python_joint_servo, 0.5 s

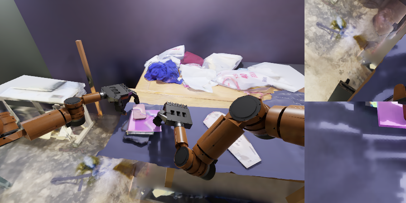R joints -26 96 138 67 5 -107 -25, 640 -61 49, 15 41 -90, -77 62 16, 61, tips -97 -73 150, -111 -133 151, -89 -154 147, -37 -90 43, -19 -109 35. L joints -134 -57 -48 61 -144 -16 -85, 750 159 51, -14 -10 -99, 95 -28 -11, 101, tips -95 63 158, -138 167 149, -117 189 142, -37 90 43, -18 109 35. Torso joints 611. Base. Camera 92 0 601, 80 0 -60, -1 -100 0
right.servo_j([-0.450, 1.669, 2.416, 1.168, 0.090, -1.872, -0.434])
right.gripper.move(0.061)
right.move_thumb(-0.097, -0.073, 0.150)
right.move_index(-0.111, -0.133, 0.151)
right.move_middle(-0.089, -0.154, 0.147)
right.move_ring(-0.037, -0.090, 0.043)
right.move_little(-0.019, -0.109, 0.035)
left.servo_j([-2.337, -0.987, -0.843, 1.065, -2.507, -0.275, -1.485])
left.gripper.move(0.101)
left.move_thumb(-0.095, 0.063, 0.158)
left.move_index(-0.138, 0.167, 0.149)
left.move_middle(-0.117, 0.189, 0.142)
left.move_ring(-0.037, 0.090, 0.043)
left.move_little(-0.018, 0.109, 0.035)
torso.move(0.611)
base.move(0.000, 0.000, 0.000)

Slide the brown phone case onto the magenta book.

right.gripper.move(0.060)
right.move_thumb(-0.096, -0.072, 0.150)
right.move_index(-0.110, -0.132, 0.152)
right.move_middle(-0.090, -0.154, 0.146)
left.servo_j([-2.307, -0.953, -0.820, 1.162, -2.500, -0.211, -1.519])
left.gripper.move(0.100)
left.move_thumb(-0.094, 0.063, 0.157)
left.move_index(-0.138, 0.166, 0.149)
left.move_ring(-0.037, 0.091, 0.043)
